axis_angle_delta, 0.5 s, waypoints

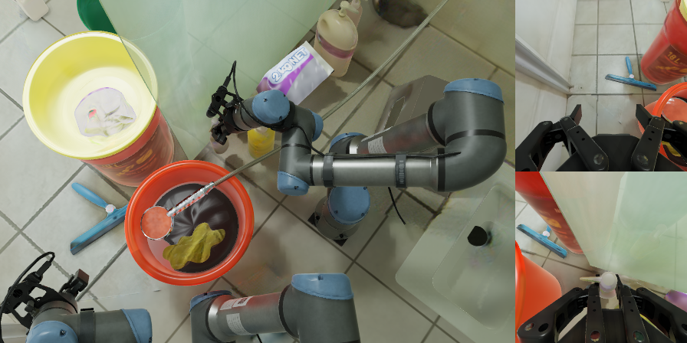R 426 -221 254, 52 16 -84, 29 -96 0, 26. L 374 346 420, 49 0 -87, 0 -100 1, 88. Camera 9 110 1427, 19 -24 -95, -78 -63 0

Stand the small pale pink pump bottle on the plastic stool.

right position: -4.8 0.3 10.7; rotation: 0.01 -0.02 -1.00 35.4; gripper: 0.0
